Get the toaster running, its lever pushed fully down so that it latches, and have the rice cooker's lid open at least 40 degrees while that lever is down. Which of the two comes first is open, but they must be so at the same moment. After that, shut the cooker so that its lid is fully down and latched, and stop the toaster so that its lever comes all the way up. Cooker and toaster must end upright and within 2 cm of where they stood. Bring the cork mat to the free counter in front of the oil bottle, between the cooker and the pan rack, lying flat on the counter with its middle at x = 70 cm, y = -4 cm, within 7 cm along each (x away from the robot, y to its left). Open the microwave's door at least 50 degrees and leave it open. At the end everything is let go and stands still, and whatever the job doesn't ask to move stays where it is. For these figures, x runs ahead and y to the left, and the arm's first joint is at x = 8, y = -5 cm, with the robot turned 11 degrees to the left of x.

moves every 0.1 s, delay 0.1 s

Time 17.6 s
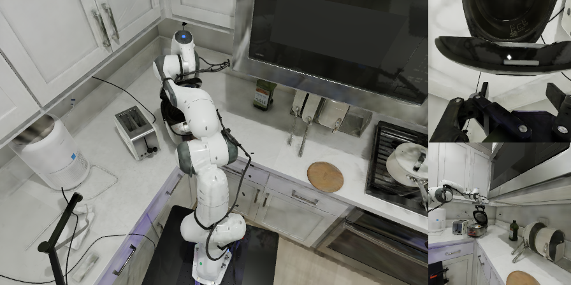C552 R456707522481587546407499463088e496678377

R516519461501504499500
R516519460501503499500
R518524456501503500500
R518528455
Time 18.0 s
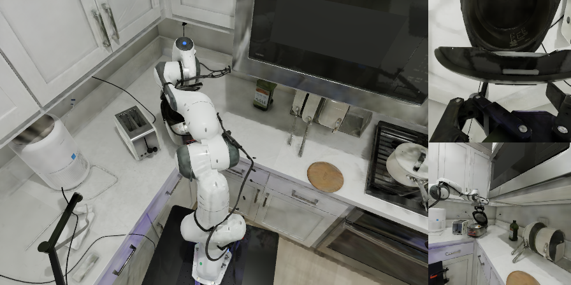C552 R457712517482587545407499465088e496675371

R518529457
R518534458
R517537458
R515533463
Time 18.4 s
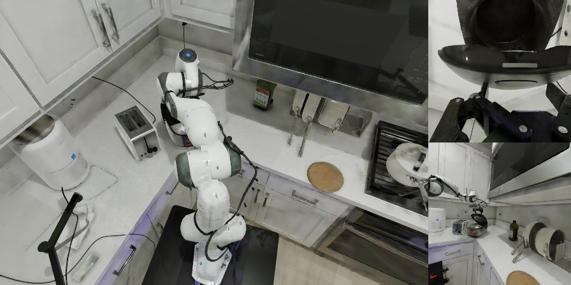C552 R461720508482587545406498465088e497672361

R515536465
R514538466
R512530473
R512531475
